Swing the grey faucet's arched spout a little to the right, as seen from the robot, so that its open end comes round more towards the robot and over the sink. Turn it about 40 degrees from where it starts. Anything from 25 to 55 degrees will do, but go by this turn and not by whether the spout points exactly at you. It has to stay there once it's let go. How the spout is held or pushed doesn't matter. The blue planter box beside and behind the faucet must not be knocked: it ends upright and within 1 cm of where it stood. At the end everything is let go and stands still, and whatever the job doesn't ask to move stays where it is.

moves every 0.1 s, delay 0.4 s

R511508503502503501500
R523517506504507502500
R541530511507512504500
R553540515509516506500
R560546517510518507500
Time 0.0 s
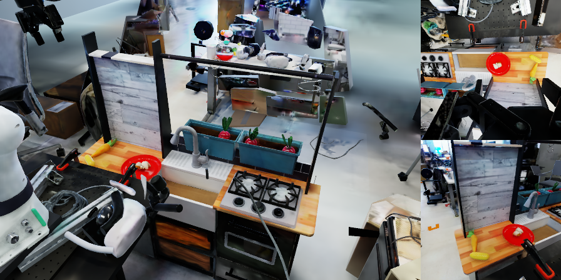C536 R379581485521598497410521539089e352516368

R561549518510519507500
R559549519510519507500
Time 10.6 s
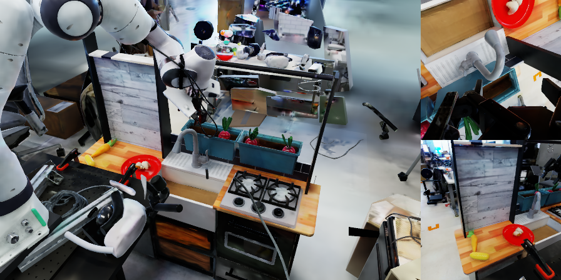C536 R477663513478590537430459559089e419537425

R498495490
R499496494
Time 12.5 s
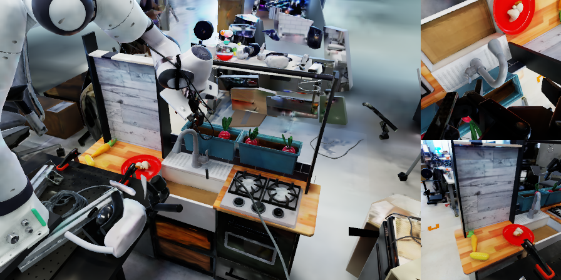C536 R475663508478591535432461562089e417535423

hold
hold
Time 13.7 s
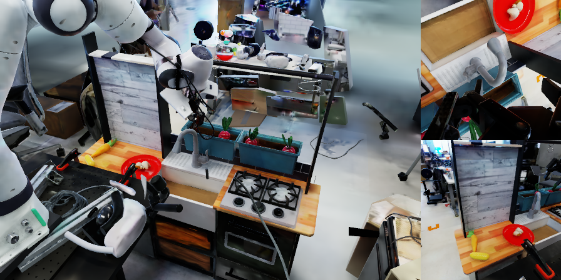C536 R475663509479591535432460561089e417535424

hold
hold
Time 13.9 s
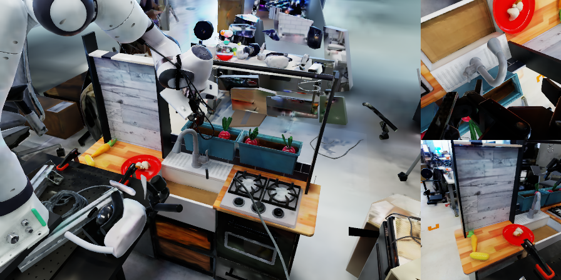C536 R475663509479591535432460561089e417535424

done
